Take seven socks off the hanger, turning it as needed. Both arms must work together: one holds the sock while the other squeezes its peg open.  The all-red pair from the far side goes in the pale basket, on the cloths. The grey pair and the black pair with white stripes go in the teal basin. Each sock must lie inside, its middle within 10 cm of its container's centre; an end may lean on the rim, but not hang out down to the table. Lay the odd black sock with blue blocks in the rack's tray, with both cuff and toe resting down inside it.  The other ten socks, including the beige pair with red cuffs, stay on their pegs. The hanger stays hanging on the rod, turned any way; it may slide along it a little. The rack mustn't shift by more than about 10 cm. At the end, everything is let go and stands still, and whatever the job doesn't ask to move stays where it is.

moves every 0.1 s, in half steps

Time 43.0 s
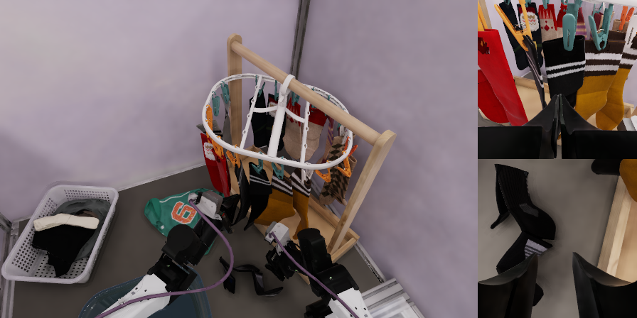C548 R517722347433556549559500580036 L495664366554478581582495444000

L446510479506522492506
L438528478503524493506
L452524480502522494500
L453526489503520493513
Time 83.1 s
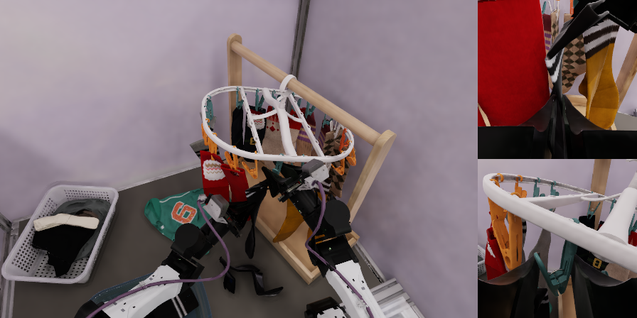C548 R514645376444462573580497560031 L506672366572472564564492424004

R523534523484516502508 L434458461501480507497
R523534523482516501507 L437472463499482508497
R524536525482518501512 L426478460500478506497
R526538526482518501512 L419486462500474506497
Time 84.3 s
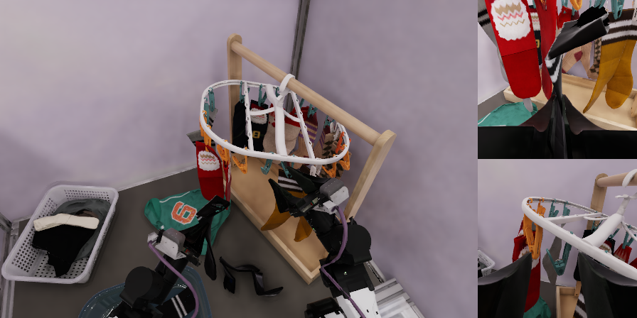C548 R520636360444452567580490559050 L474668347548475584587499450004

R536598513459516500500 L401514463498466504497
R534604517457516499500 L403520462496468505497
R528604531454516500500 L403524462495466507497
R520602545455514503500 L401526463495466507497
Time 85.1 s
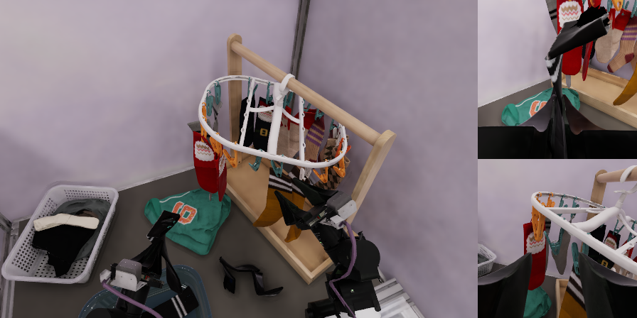C548 R522640355444456570580490559050 L447667334521472594598500478004

R517582553462516503500 L406538461490468509497
R515560541470514505500 L407542463490468509497
R516536528480512502500 L411544463487468510497
R511520515490508502500 L411546465487468510497
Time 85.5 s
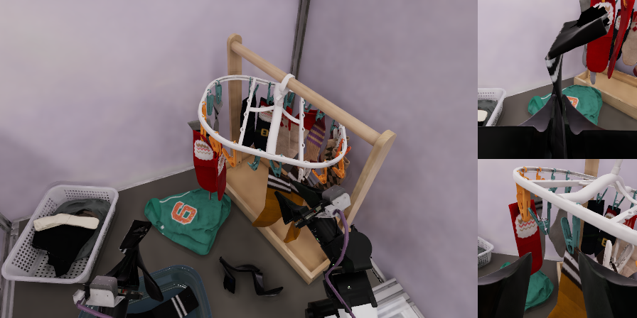C548 R524648361448465578583500555050 L433666327507470595600501493004

R507508505 L411548465487468510497
L413550466485470509497
R500494496 L415552464485470509497
R498492495 L419552466485472509497
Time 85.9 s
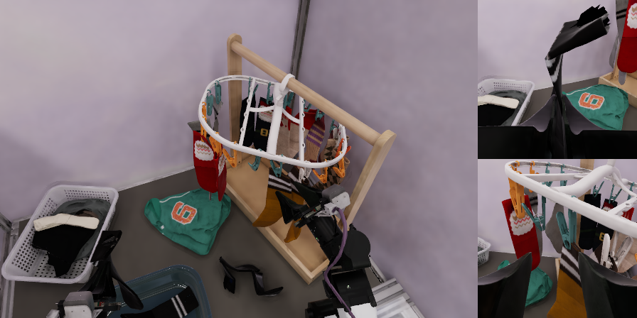C548 R525650362449467580584501554050 L419667320492469595600501509004

R498492495 L424554468484474508497
R498492495 L447552482484482508497
R500492496 L458548487484486508497
R500492496 L468552493482488508497
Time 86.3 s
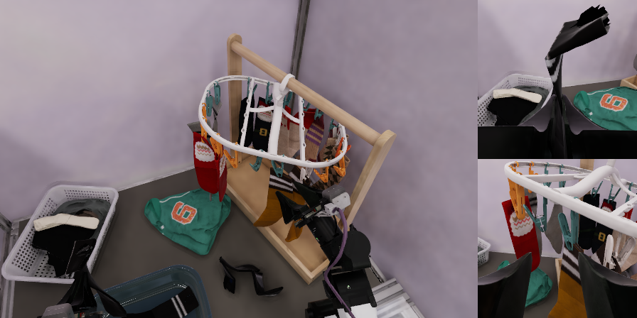C548 R525650362450467580584501554050 L409667314480469593598502522004

R502494496 L469550491482488506497
R499494497 L475544492485492505497
R499494497 L478542495487494505497
R498496499 L482542497487496505497
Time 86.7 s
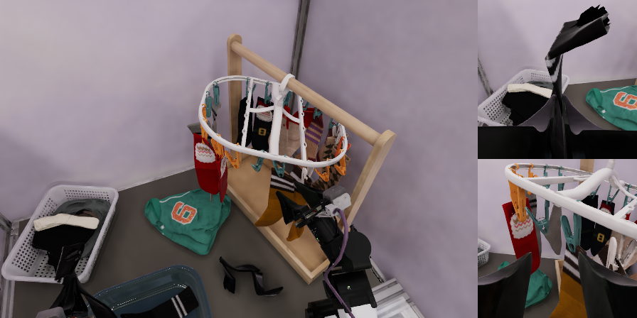C548 R525649361450466579584501554050 L403668312473470592596503529004

L489542500487498505497
L495540502488500504497
L495538502488502504497
L493536501488500504497
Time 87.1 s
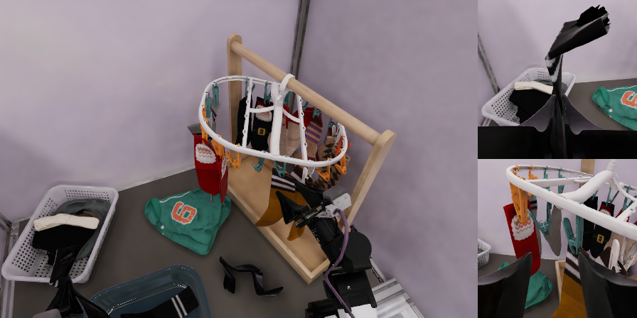C548 R525649361449465579584501554050 L400669310471471591595505532004

L498536504488502502497
L506534507490506502497
L510534508490506502497
L510532508491506501497
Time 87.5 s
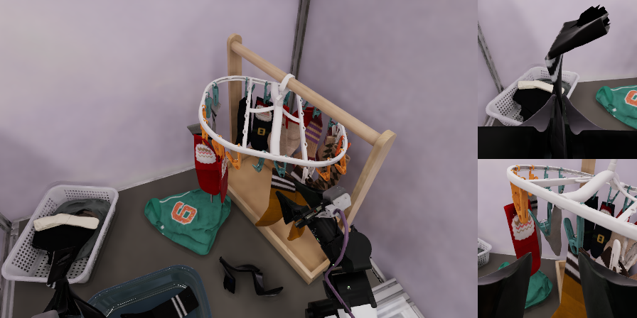C548 R525649361449465579584500555050 L399669310470471591594505533004

L510532508491506501497
L507530509491504501497
L508528508491504501497
L507518505494504500497
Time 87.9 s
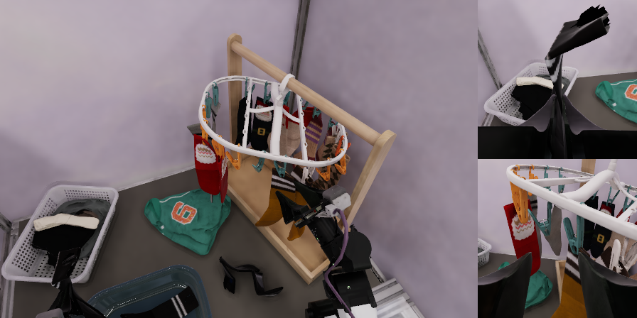C548 R525649361449465579584500555050 L400673311471474592595507531004

L503508503
hold
hold
hold
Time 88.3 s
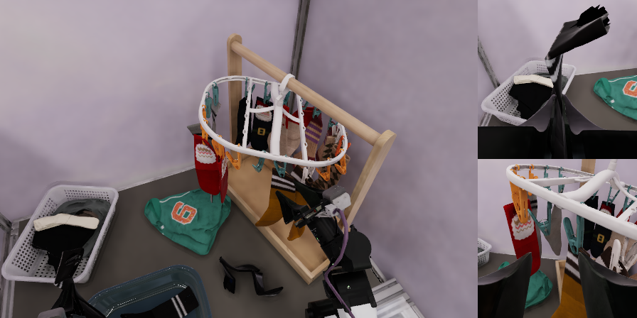C548 R525649361449465579584500555050 L401674311473475593595507530004

hold
hold
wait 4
L506528500495502507497
L514556502489504511497
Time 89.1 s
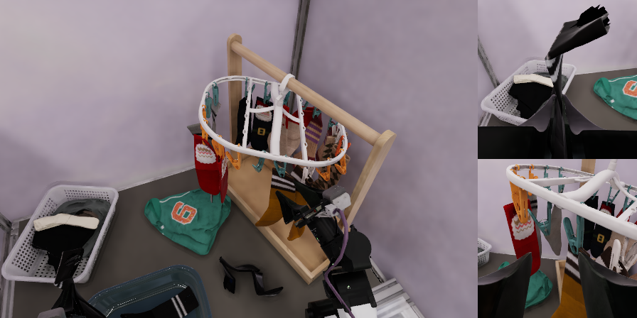C548 R525649361449465579584500555050 L400675311473476593595508530004

L514556502489504511497
L519562501488504514497
L521564502487506516497
L515554500488504514497
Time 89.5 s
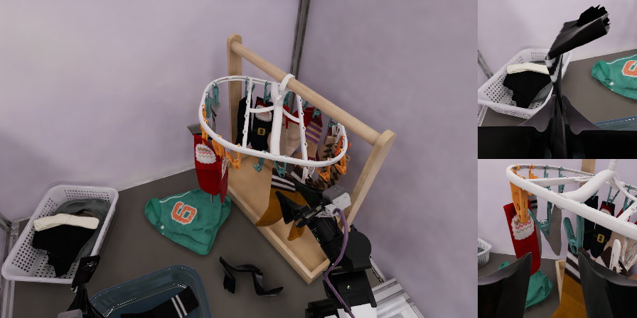C548 R525649361449465579584500555050 L404687312478482596596515525004

L517558501483504519497
L523558501480504522497
L523558501483504521497
L529566503474504526497
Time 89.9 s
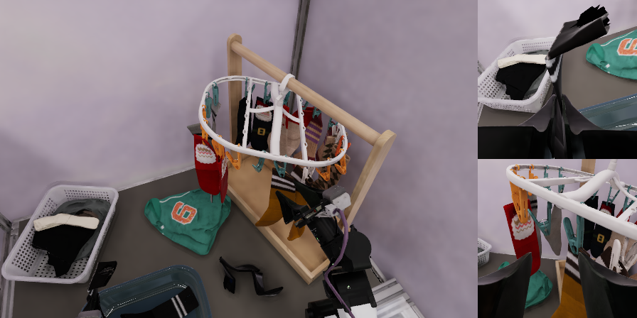C548 R525649361449465579584500555050 L408695313484489598595524518004

L529566503471504529497
L537570505465506533497
L539578505460508538497
L537580505460506539497
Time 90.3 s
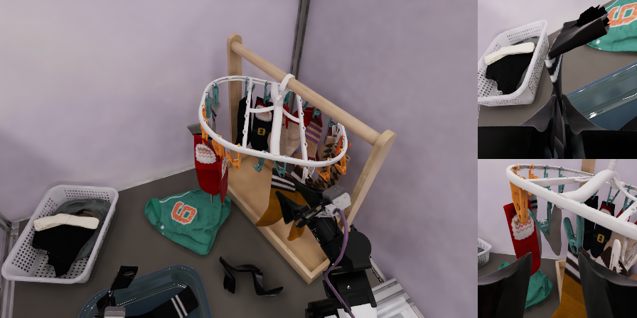C548 R525649361449465579584500555050 L416705314492504600592539506004

L535578504461506540497
L535574504462506538497
L535566504465506537497
L535558504467506536497
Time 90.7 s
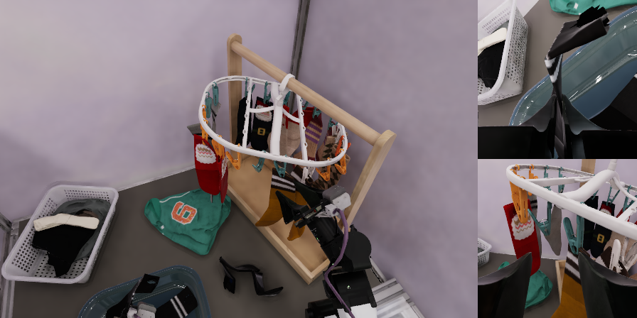C548 R525649361449465579584500555050 L423720315497525597583554489004

L536552507467506536497
L537542509471506533497
L543534511474508530497
L531516509485506520497
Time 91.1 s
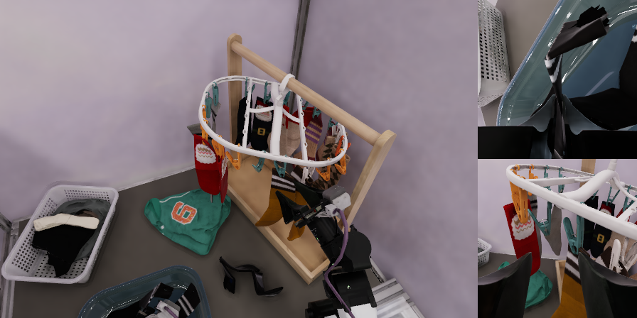C548 R525649361449465579584500555050 L429732315496544590571565471004

L533512509486506518497
L533506509489504517497
L540506513486506518497
L529500508490502513497
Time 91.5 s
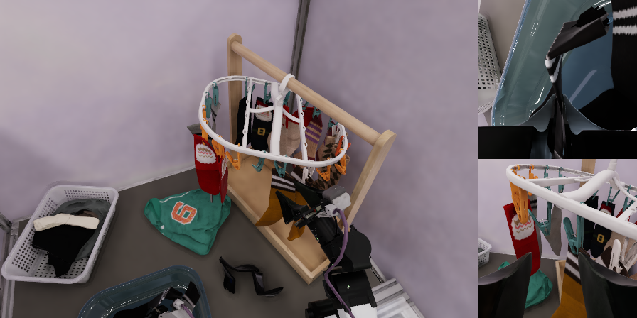C548 R525649361449465579584500555050 L434737316496553585563567461004

L523496507494500510497
L520494508496500509497
L522494509495500511497
L520494508495500511497
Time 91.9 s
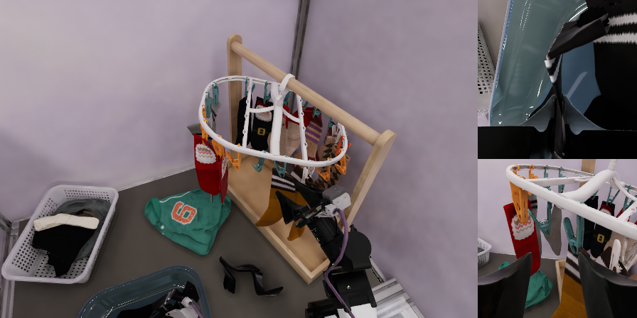C548 R525649361449465579584500555050 L437739316495557582559568456004

L521492507496500509497
L519492506496500509497
L519492506496500509497
L515490506499500508497
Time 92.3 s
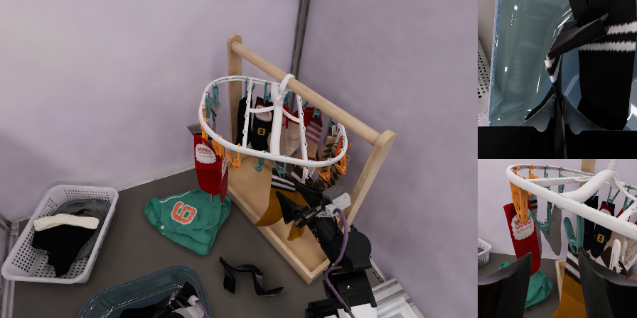C548 R525649361449465579584500555050 L439740317494561579556568452004

L511488505502500505497
L508484506
L507484505
L507484505
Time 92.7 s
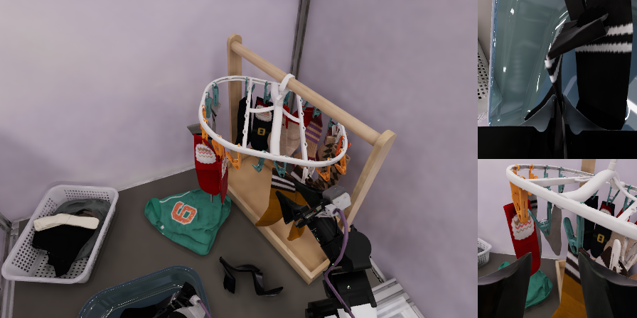C548 R525649361449465579584500555050 L439741317494562579556568452004

L507484505
L507484505
L502488505
L498492504
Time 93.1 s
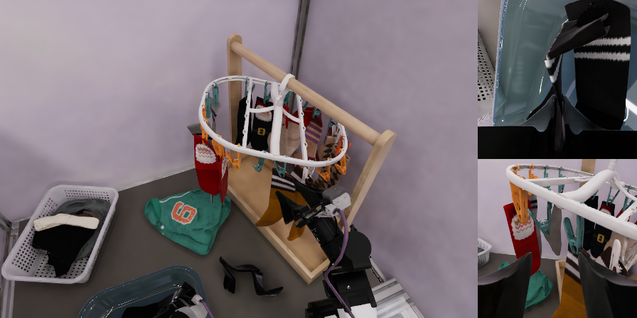C548 R525649361449465579584500555050 L441739317494560580555569453004

L496498500
hold
hold
hold
